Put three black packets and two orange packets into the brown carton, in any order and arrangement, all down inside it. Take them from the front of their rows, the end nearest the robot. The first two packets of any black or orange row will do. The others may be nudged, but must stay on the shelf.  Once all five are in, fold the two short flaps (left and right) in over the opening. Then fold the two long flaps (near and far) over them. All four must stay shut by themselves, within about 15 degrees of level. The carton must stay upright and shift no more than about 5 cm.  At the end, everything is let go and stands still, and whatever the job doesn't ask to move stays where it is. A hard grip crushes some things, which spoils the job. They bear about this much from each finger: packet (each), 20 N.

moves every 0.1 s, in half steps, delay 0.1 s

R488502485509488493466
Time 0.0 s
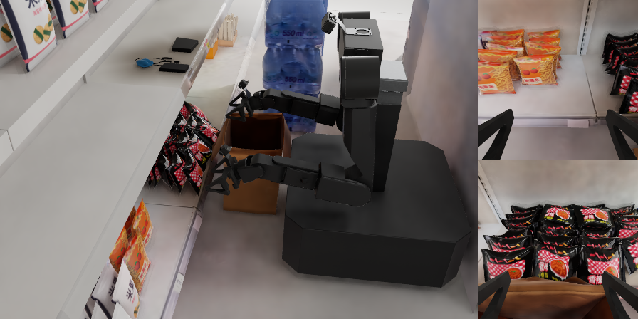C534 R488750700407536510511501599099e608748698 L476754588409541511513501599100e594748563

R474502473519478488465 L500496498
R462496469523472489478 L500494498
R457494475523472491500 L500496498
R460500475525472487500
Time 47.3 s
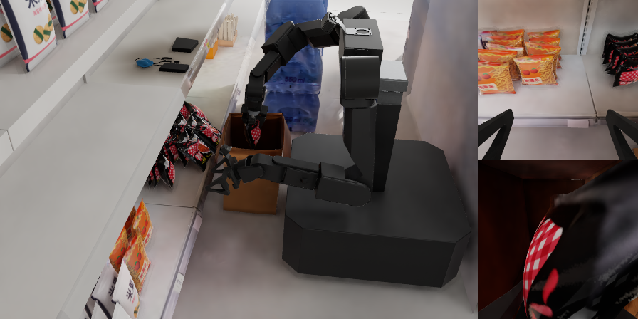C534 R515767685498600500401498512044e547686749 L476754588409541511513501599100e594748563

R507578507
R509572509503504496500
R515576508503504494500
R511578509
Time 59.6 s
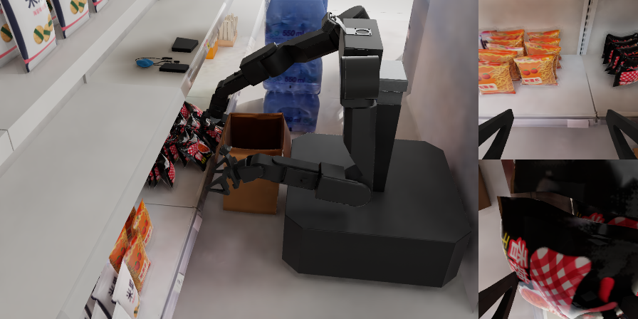C534 R468801737476597507404476513081e529698722 L476754588409541511513501599100e594748563

R504510501e504508498
R504506499
R503506492494508503500
R503504494
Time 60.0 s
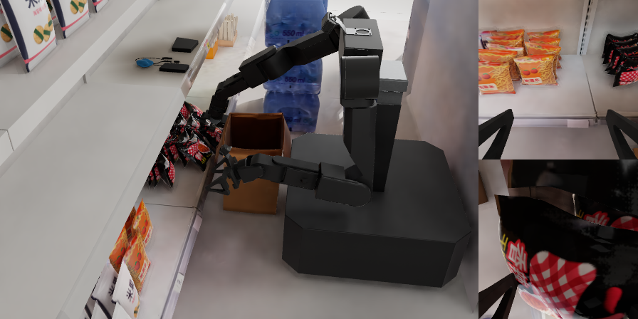C534 R468802738477597510404475512081e529699720 L476754588409541511513501599100e594748563

R505504489e500498502
R503504494e498496500
R500498502506492497500
R494494499
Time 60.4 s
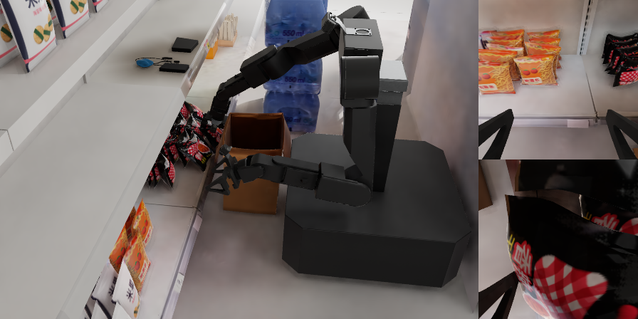C534 R470803738477597509404476512081e529699720 L476754588409541511513501599100e594748563

R493496495
R494496497
R496496497
R496496499
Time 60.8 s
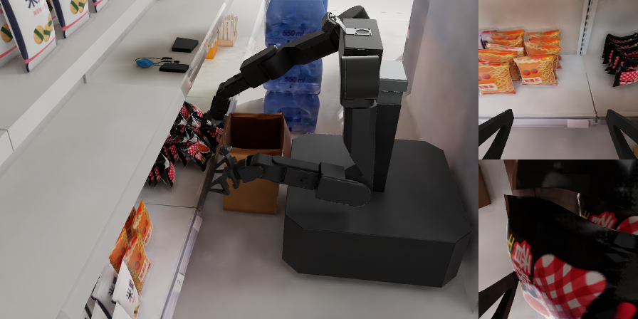C534 R470803737477597509404476513081e529699720 L476754588409541511513501599100e594748563

R494496499
R498498498
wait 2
R498498500500500502495
R498498500500500500495
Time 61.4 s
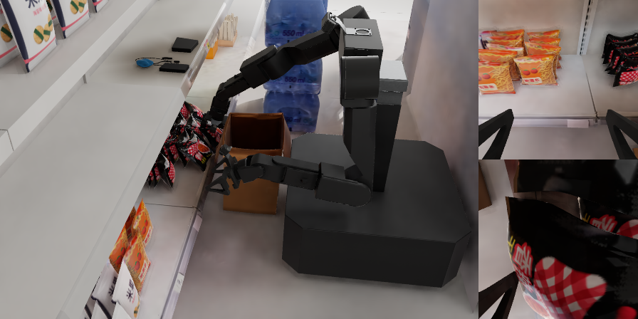C534 R470803737477597509404476513080e529699720 L476754588409541511513501599100e594748563

R500498500498500500495
R501498510500502500495
R501498510500502500495
R499498506502502500495
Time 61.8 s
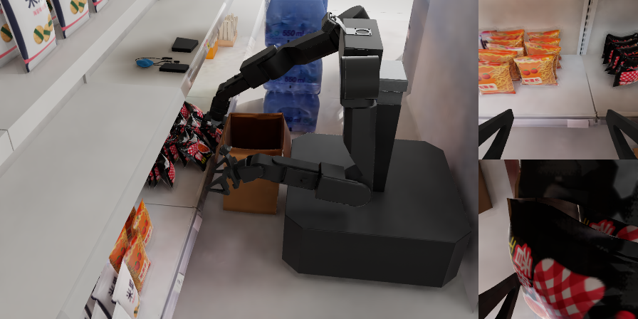C534 R469803736477597507404476512074e529699720 L476754588409541511513501599100e594748563

R501498508502502500495
R501498508500502500495
R501498506500502500495
R501498504500500500495
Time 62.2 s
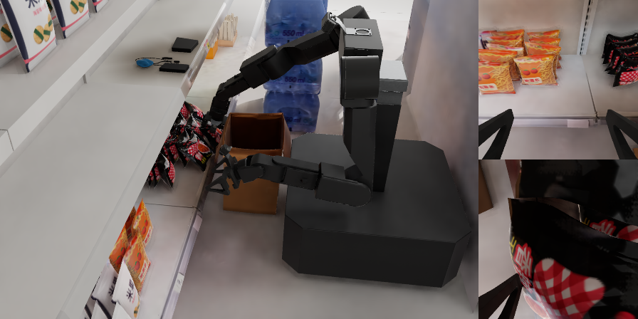C534 R470803736477597508404476513070e529699720 L476754588409541511513501599100e594748563

R501498504500500500495
R501496504500500500495
R500494502500500498495
R502492502499500496507
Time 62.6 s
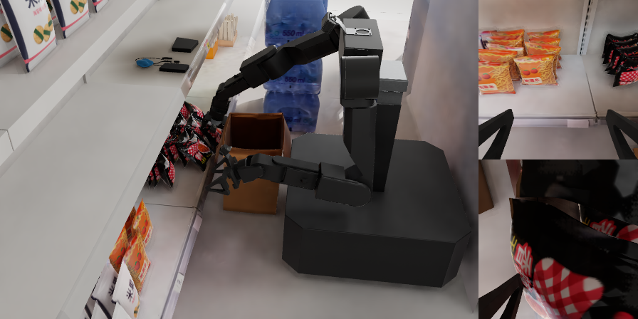C534 R470802736478597507403477513067e529699720 L476754588409541511513501599100e594748563

R502490502
R498488502500500498507
R500488500498500496500
R498486498
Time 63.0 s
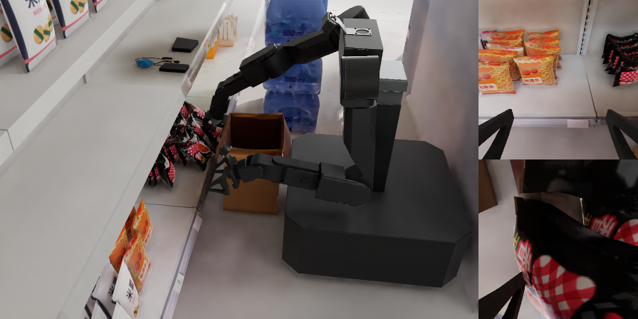C534 R471801736481598508403480513063e529698721 L476754588409541511513501599100e594748563

R496486499500498498507
R496486499498498496500
R496484497
R497484504502500498507
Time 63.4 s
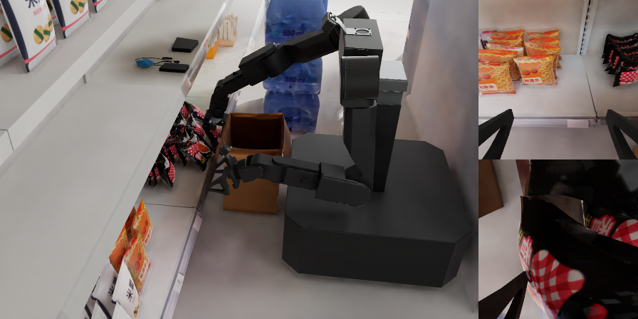C534 R471799737483598508403482514061e528697721 L476754588409541511513501599100e594748563

R497488492498498496500e494492497
R499490492498498496500
R496488497499498496507
R500500500500500500500
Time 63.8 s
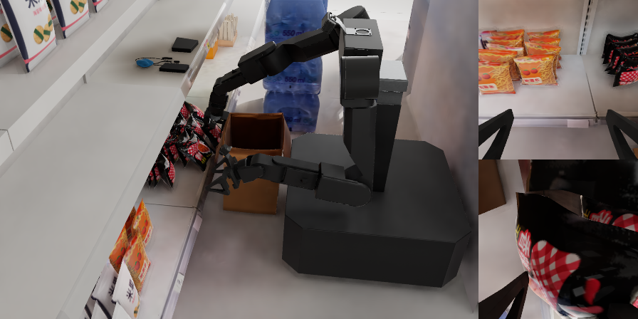C534 R471798737486599506402485515058e528695721 L476754588409541511513501599100e594748563

R500500500500500500500
R503502492496498499507
R503502490
R504502498
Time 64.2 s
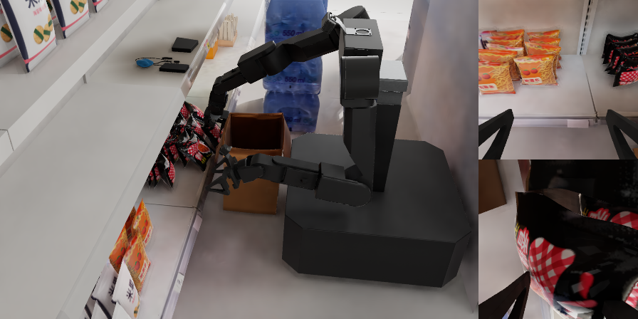C534 R471798737485599506402485515054e528695721 L476754588409541511513501599100e594748563

R501502496500498498507
R501502492
R502502498
R499502494500498500507
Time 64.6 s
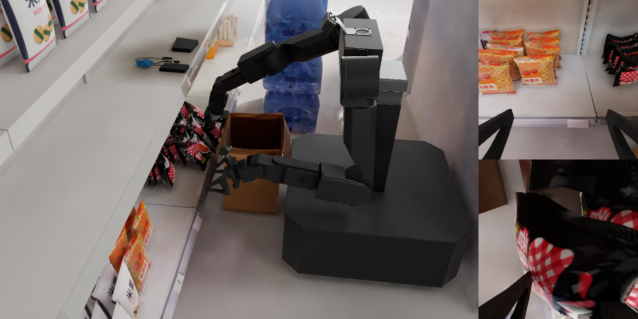C534 R471798738486599505402485515051e527695721 L476754588409541511513501599100e594748563

R499502494
R499502492
R499502494500500500507
R499502494
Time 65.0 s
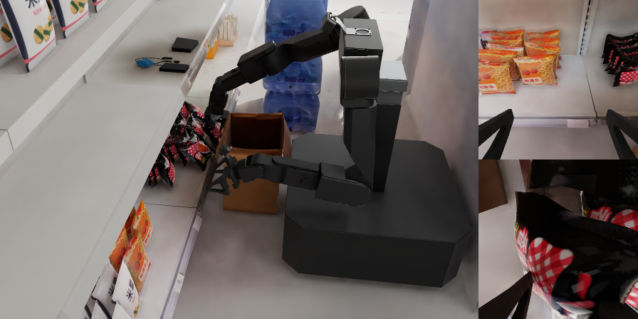C534 R471798738486599506402485515049e527695721 L476754588409541511513501599100e594748563

R499502494
R501500494
R501500494
R501502496
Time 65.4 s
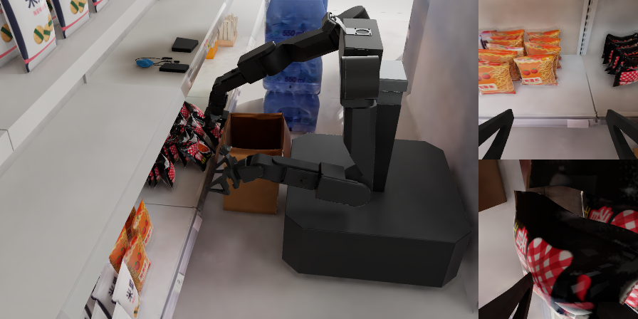C534 R471798737486599507402485514048e527695721 L476754588409541511513501599100e594748563

R500494498498500498500
R502488500499498496500
R501484506
R494478503
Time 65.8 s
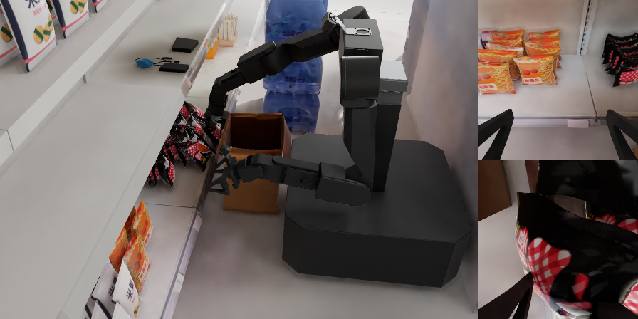C534 R472798735488599505402488513048e527695721 L476754588409541511513501599100e594748563

R493476511500500500500
R491474511e500484512
R490474513502502502507
R494476515
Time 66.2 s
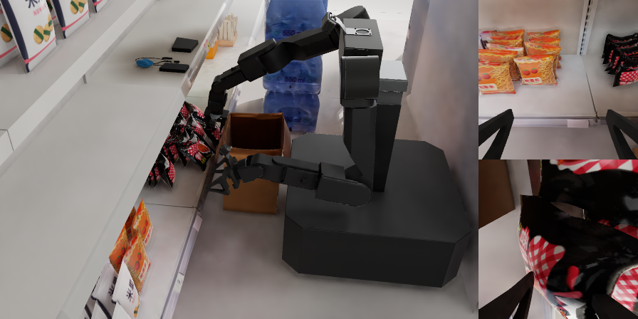C534 R472795734489599503402488513047e528693723 L476754588409541511513501599100e594748563

R500484518
R498488512502500500507
R500500500
R500500500500500500500
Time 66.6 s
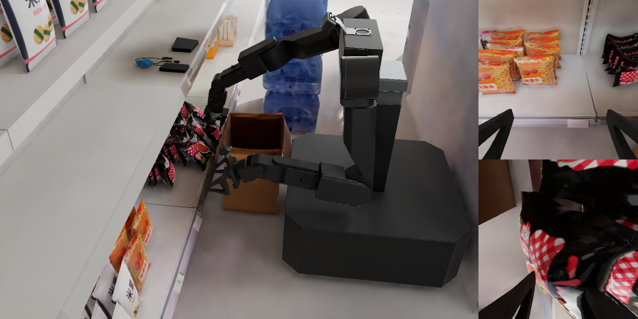C534 R472794735489599504401489513042e528692725 L476754588409541511513501599100e594748563

R502500502498500500507
R503500506
R503500506
R502500504502500500507
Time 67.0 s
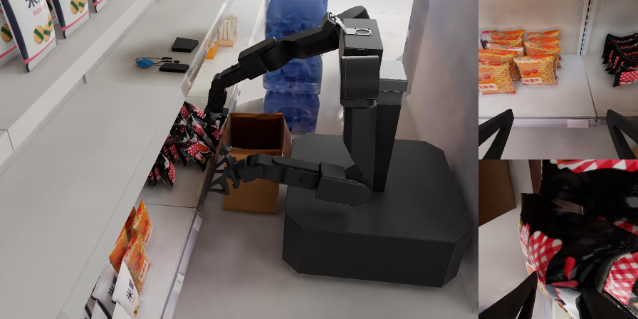C534 R472794734489599503401489513040e528692725 L476754588409541511513501599100e594748563

R502500504
hold
R503500506500500500507
R501500506
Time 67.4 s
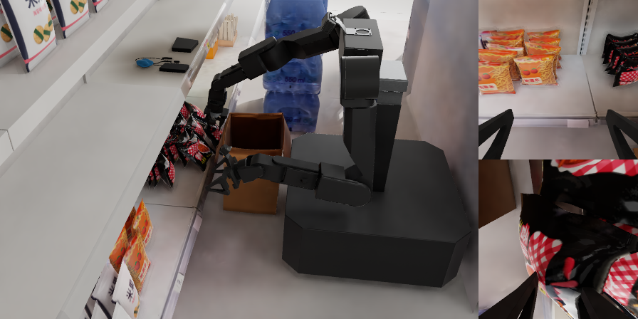C534 R472794734489599503401489512037e528692725 L476754588409541511513501599100e594748563

R501500508
R503500508502502500507
R503500506
R501498504
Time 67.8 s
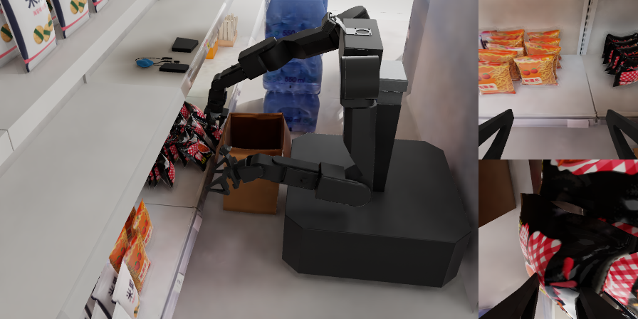C534 R472794735489599504401489513034e528692725 L476754588409541511513501599100e594748563

hold
hold
R497496508502500500500
R494488517504502499500
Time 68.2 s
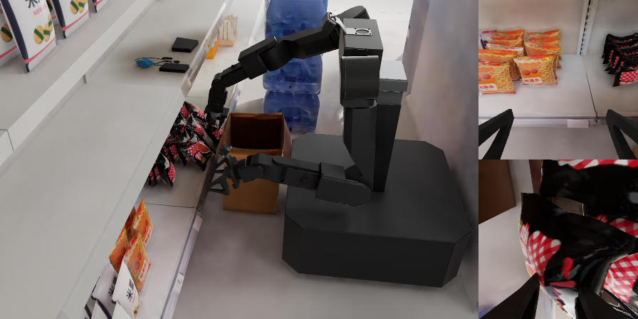C534 R472794735489599503401489513034e528692725 L476754588409541511513501599100e594748563

R494484517
R492480513
R489476509
R489474505
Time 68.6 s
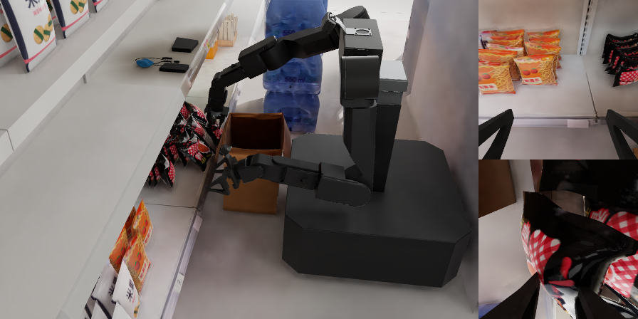C534 R473793737491599506401490514034e529691726 L476754588409541511513501599100e594748563

R488474500
R487474494
R487480494499500504507
R487486494
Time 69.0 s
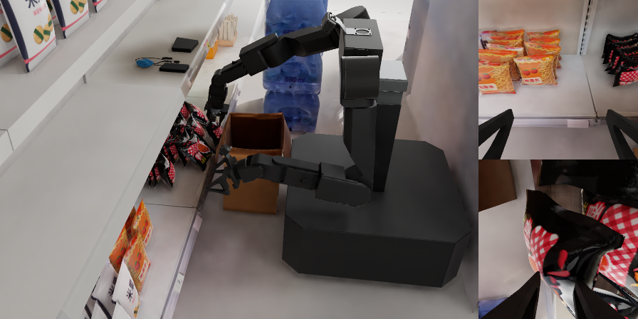C534 R473790738490599507402489514032e530690729 L476754588409541511513501599100e594748563

R489490493
R500500500500500500508
hold
hold
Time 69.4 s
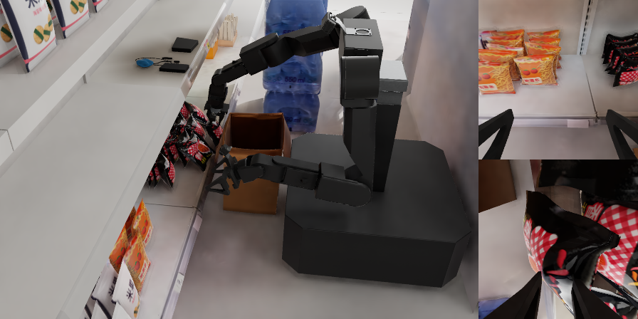C534 R473790738490599506402489514030e530689729 L476754588409541511513501599100e594748563

R500500500500500500508
hold
R492498501500502502500
R482498502501504504508
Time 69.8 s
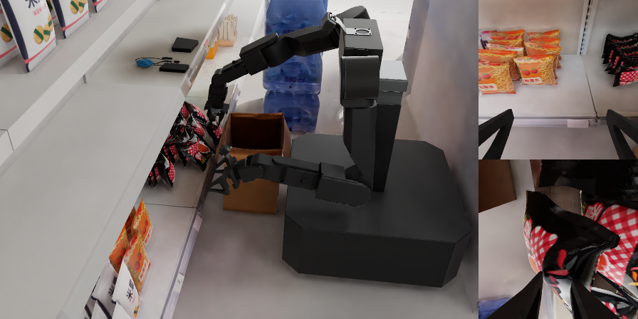C534 R473790738490599506402489514028e530689729 L476754588409541511513501599100e594748563

R476498503501504504500
R472496504501504506500
R478494499502502504508
R480492503502502504500
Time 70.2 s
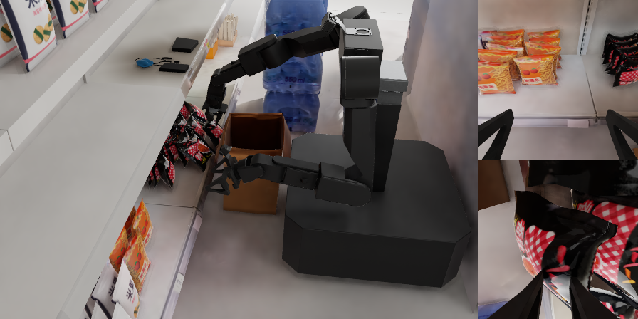C534 R470790739487599506402487517026e528690726 L476754588409541511513501599100e594748563

R476492503
R476492503502502504508
R474492503505504505500
R474490503503504508500
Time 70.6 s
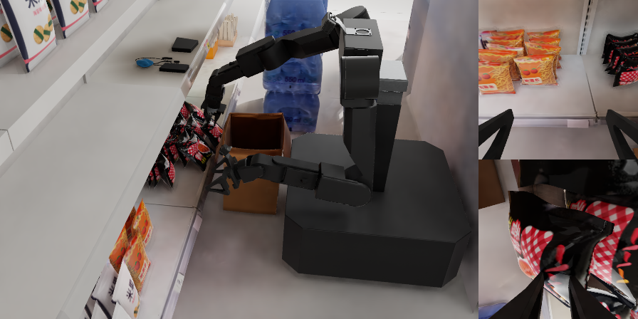C534 R468790739486599506403485518025e526690723 L476754588409541511513501599100e594748563

R476490503503502508500
R482490500
R488492498
R490492497500500502508
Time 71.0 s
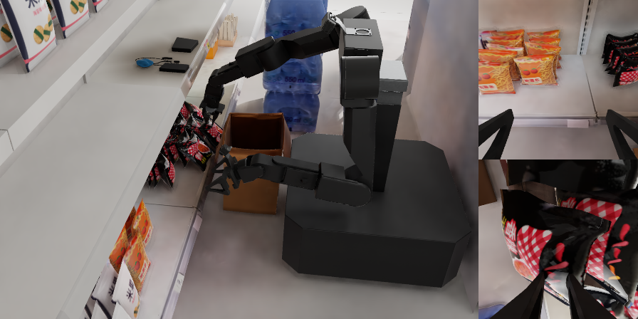C534 R466790740483598507403482519025e526690722 L476754588409541511513501599100e594748563

R490492497
R490492497
R490492497500502502508
R490492497
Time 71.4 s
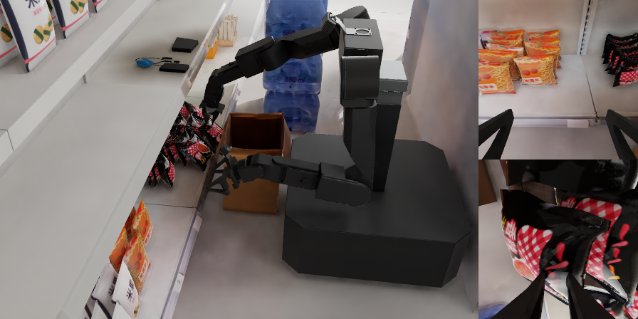C534 R466790740483598507404482519023e526690722 L476754588409541511513501599100e594748563

R491494495
R496498497500500500508
hold
hold
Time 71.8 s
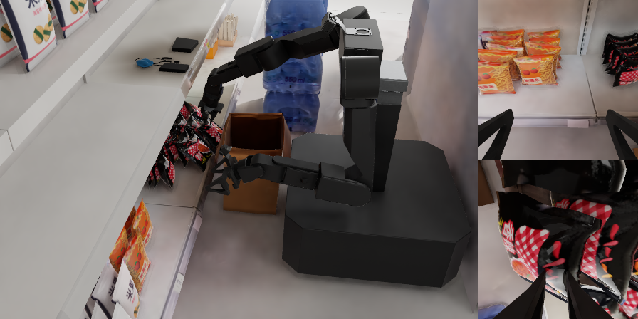C534 R464789740482598507404481520021e525690721 L476754588409541511513501599100e594748563

R500500500500500500508
hold
hold
R500500500500500500508
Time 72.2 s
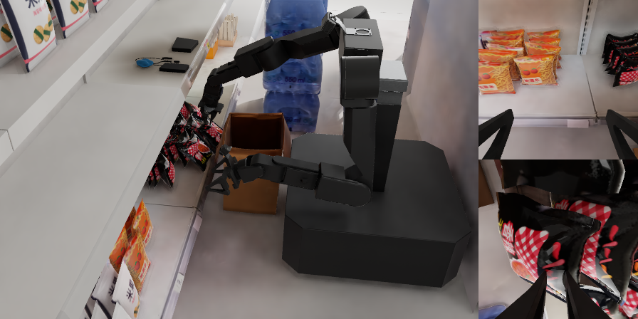C534 R464789740482598507404481520020e525690721 L476754588409541511513501599100e594748563

hold
R504490499498500496540
R508480497495498495540
R504480499498498498540
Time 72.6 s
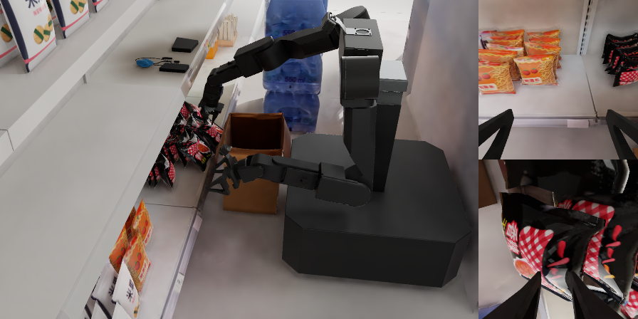C534 R465788739484599507403483520041e525690721 L476754588409541511513501599100e594748563

R504488501496498501540
R510500501496500501528
R510504497498500502513
R511508495
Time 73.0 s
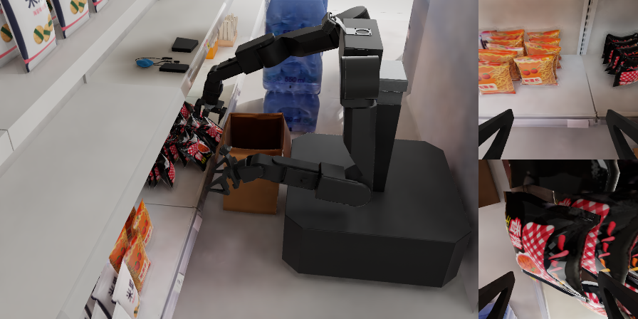C534 R465786739484599506403483519090e526688725 L476754588409541511513501599100e594748563

R516514496
R518532498500498502500
R520550495
R528562496500500500500
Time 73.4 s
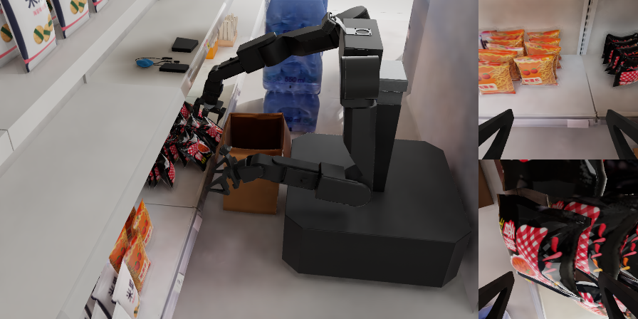C534 R464786739480598506404479519091e528688726 L476754588409541511513501599100e594748563

R525562503
R522544497
R518540502504500499500
R517538506502500504500
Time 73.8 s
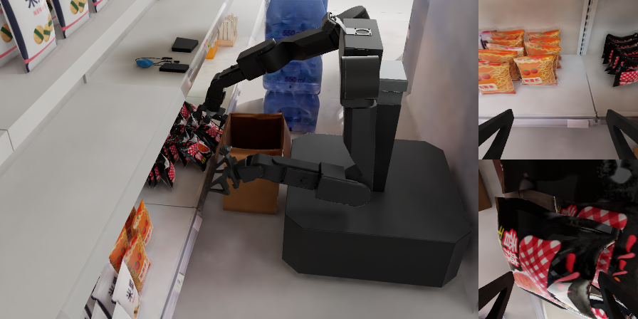C534 R465793738478597506405477519091e527693722 L476754588409541511513501599100e594748563

R529544506504502499500
R528538500
R528536496500500498500
R528538496e515524504
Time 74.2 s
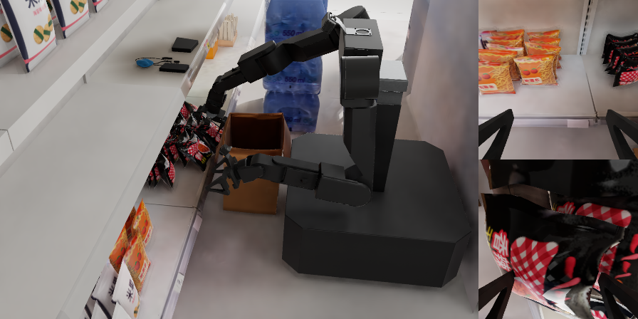C534 R464796740474596508406473519091e528695722 L476754588409541511513501599100e594748563

R531542494500498498500
R533548492498502498500
R537552493500500498500
R539552493
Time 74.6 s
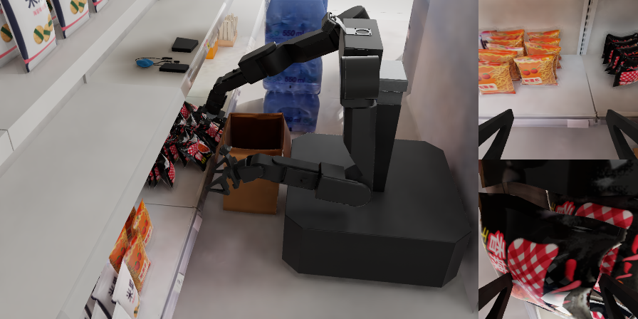C534 R463796740470595509407469518091e529696722 L476754588409541511513501599100e594748563

R543552490
R545552490499500494500
R545552490499500494500
R545552490499500494500
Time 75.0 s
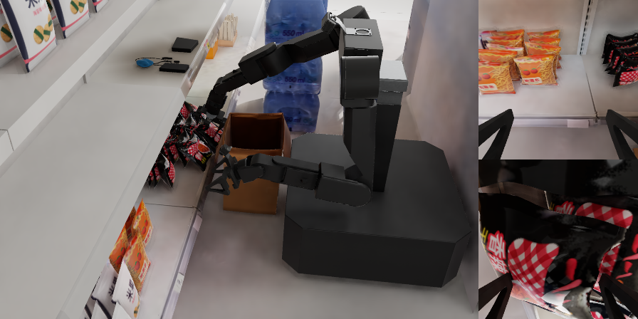C534 R463796740470595510407468518091e529696722 L476754588409541511513501599100e594748563

R547552488497500492500
R547552490497500492500
R547552492499500492500
R547552492499500492500
R547552490497500492500
R537540491499500494500
R528528494
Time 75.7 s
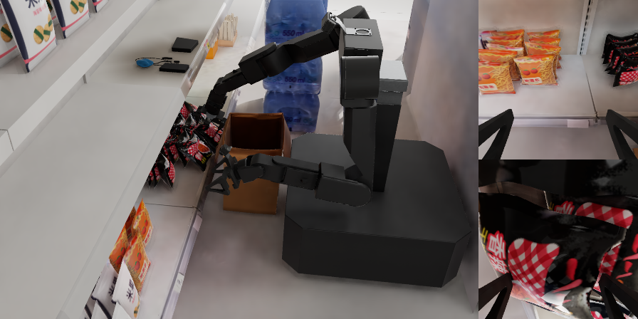C534 R463796740469595510407468519091e529696722 L476754588409541511513501599100e594748563

R520516495498500496500
R510504501500500498500
R511500495498498496500
R513496494495498493500
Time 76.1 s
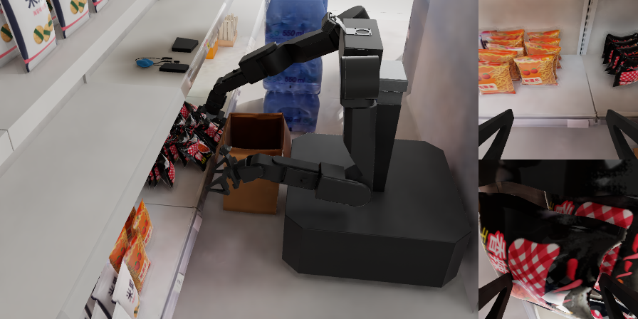C534 R463796740470595511407469518091e529696723 L476754588409541511513501599100e594748563

R517498494493498489500
R516498496495500491500
R513496504499500490500
R514498500499500490500
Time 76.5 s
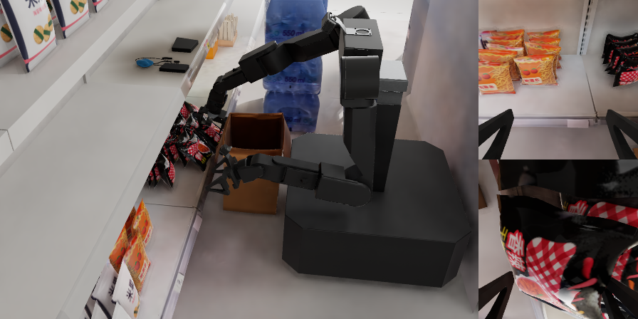C534 R467796739477597506405476519091e529695723 L476754588409541511513501599100e594748563

R505498505
hold
hold
hold
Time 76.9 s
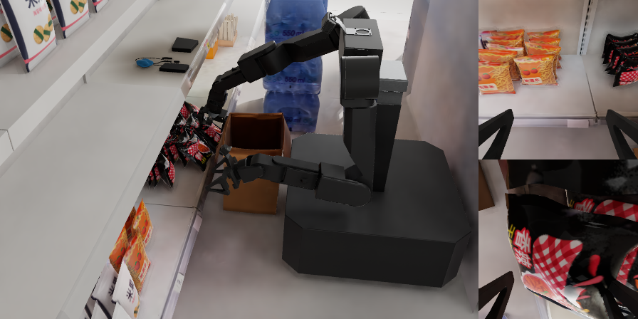C534 R468796739480598506404479520091e528695722 L476754588409541511513501599100e594748563

hold
R502506500500498502500
R504510498
R508514497
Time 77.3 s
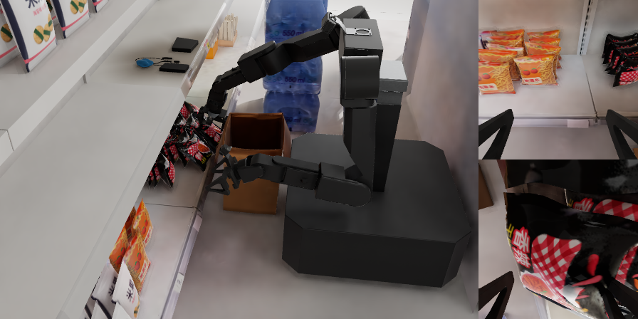C534 R467796739479598506404478520091e528695722 L476754588409541511513501599100e594748563

R511520493500498502500
R514524498e513514508
R521528487
R526532495498500500500
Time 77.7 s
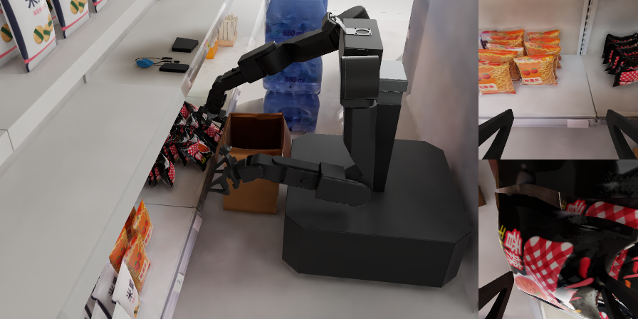C534 R466797739477597508405476518091e528696722 L476754588409541511513501599100e594748563

R520532495
R521528493e511516505
R522530499498502500500
R520532495498502502500
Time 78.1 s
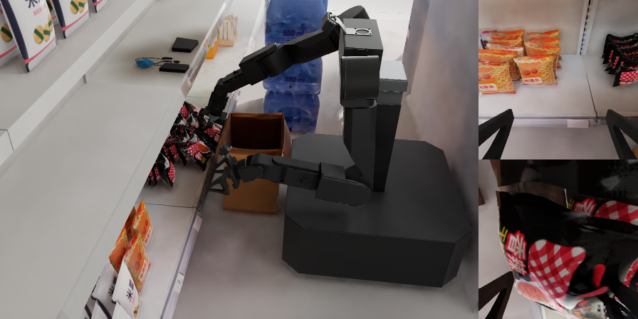C534 R467799739474596508405473517091e529697722 L476754588409541511513501599100e594748563

R522532497
R524528495
R524524497
R521524493
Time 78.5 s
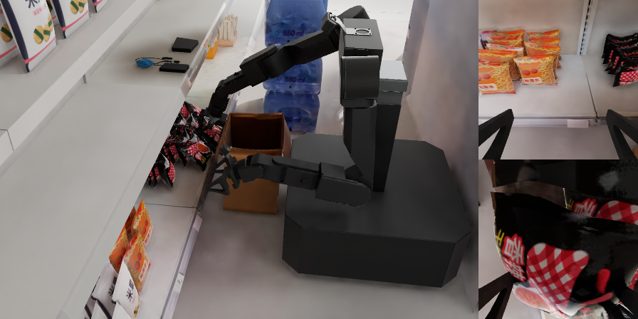C534 R467800739473596508406472518091e530698722 L476754588409541511513501599100e594748563

R521522493
R520522495
R517518494
R500500500500500500500
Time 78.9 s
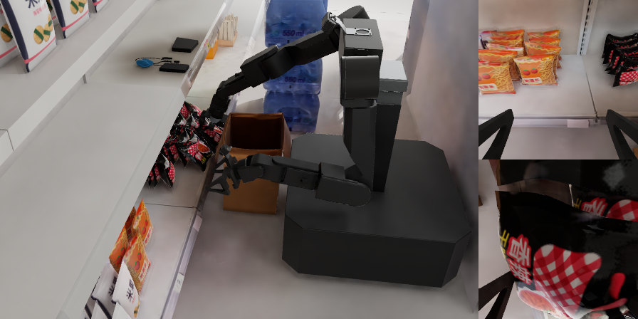C534 R468802739473596508406472518091e530699722 L476754588409541511513501599100e594748563

R500500500
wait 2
R500498502500500500495
R498498502500500502495
R496498501500502502495
